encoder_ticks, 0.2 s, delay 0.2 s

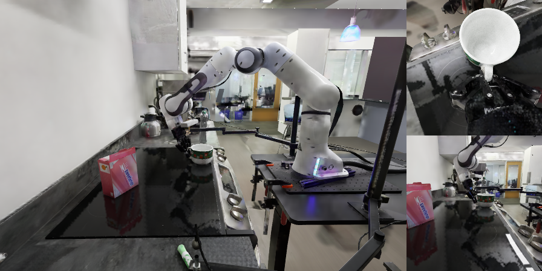R joints -22 49 1 -83 1 108 1, 561 -212 37, -38 18 -91, 41 91 1, 17. Camera 490 814 433, -1 -96 -27, -100 1 0
1801,2611,2054,1103,2060,3281,2060,17

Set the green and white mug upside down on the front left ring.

1810,2430,2054,980,2053,3232,2059,0
